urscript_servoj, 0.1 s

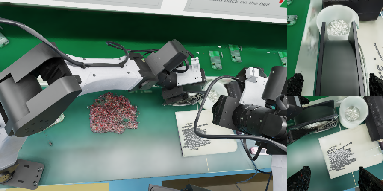R joints -4 60 69 -72 -1 -2, 230 -264 234, 44 0 -90, -2 -100 -1, 57. L joints -47 120 84 -4 20 19, 339 -196 104, 22 -75 -62, -96 -27 -3, 74. Camera 5 3 718, 40 -11 -91, 18 -96 19
servoj([-0.0663, 1.0511, 1.2019, -1.2577, -0.0257, -0.0405]) # right
rq_move(101) # right
servoj([-0.8232, 2.1004, 1.4614, -0.0750, 0.3488, 0.3241]) # left
rq_move(53) # left

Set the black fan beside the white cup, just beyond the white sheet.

rq_move(104) # right
servoj([-0.8129, 2.0086, 1.4631, -0.1935, 0.3679, 0.3183]) # left
rq_move(51) # left
